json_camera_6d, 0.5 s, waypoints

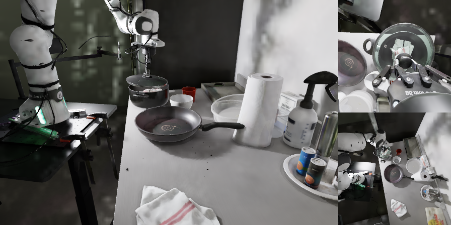R -127 -227 1298, -10 91 40, -15 -41 90, 46. Camera 503, -1 -91 -41
{"arm": {"position": [-0.127, -0.227, 1.298], "rotation": [-0.984, -0.032, -0.176, -0.148, -0.408, 0.901], "gripper": 0.046}}

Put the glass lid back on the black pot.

{"arm": {"position": [-0.123, -0.235, 1.303], "rotation": [-0.987, -0.012, -0.163, -0.145, -0.402, 0.904], "gripper": 0.006}}
